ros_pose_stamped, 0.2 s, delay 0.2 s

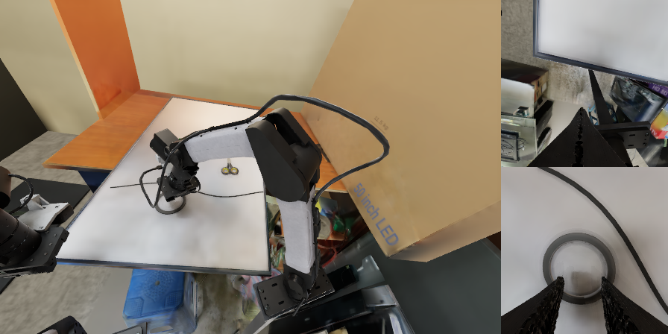R 342 49 58, 23 24 -94, 39 -91 -14, 43. L 168 282 113, 5 -2 -100, -13 -99 1, 0. Camera -77 15 566, 67 -34 -66, -33 -93 16
right_pose: {position: {x: 0.3424, y: 0.0489, z: 0.0581}, orientation: {x: -0.967, y: -0.189, z: -0.137, w: 0.099}}
right_gripper: {position: 0.0435}
left_pose: {position: {x: 0.1682, y: 0.2820, z: 0.1134}, orientation: {x: 0.998, y: -0.064, z: 0.027, w: 0.008}}
left_gripper: {position: 0.0000}

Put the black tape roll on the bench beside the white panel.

right_pose: {position: {x: 0.3642, y: 0.0264, z: 0.0408}, orientation: {x: -0.971, y: -0.175, z: -0.159, w: 0.029}}
right_gripper: {position: 0.0443}
